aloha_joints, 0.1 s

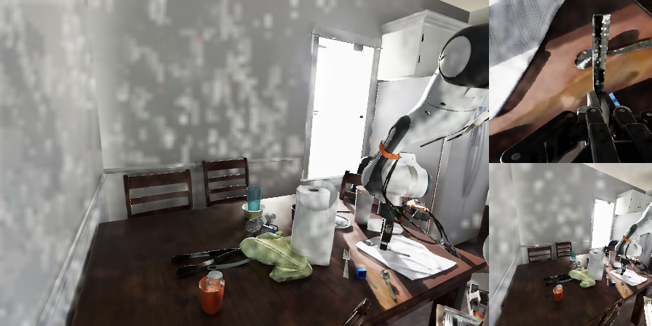R joints -27 7 -27 -147 12 153 -72, 261 -370 121, 2 0 -100, -15 99 0, 9. Camera 174 570 572, 61 -77 -20, -78 -62 3
[-0.474, 0.121, -0.464, -2.562, 0.212, 2.675, -1.262, 0.10]

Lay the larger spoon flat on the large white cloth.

[-0.555, 0.268, -0.455, -2.424, 0.305, 2.659, -1.378, 0.00]
